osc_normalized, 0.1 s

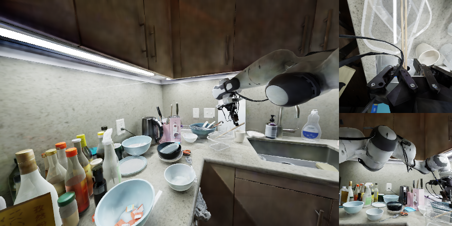R 593 -472 345, -22 -16 -96, 59 -81 0, 37. Camera 260 403 572, 79 -59 -15, -60 -80 -5

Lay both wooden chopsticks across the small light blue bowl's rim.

[-0.003, -0.001, -0.013, 0.000, 0.000, 0.000, 0.16]
